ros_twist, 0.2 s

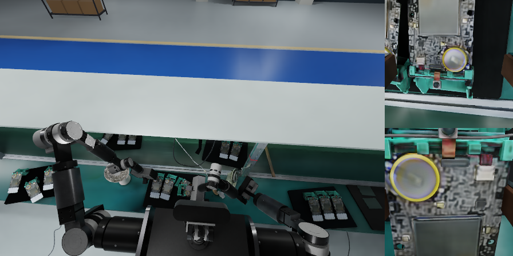R 271 54 155, 19 39 -90, 98 -6 18, 65. L 347 313 99, 7 -25 -97, 14 96 -24, 74. Camera -65 22 1195, 63 4 -78, 7 -100 1

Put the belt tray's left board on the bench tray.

right_twist: {linear: {x: -0.045, y: 0.171, z: -0.330}, angular: {x: 0.11, y: 0.26, z: -0.68}}
right_gripper: {position: 0.024}
left_twist: {linear: {x: 0.000, y: 0.000, z: 0.000}, angular: {x: 0.00, y: 0.00, z: 0.00}}
left_gripper: {position: 0.074}
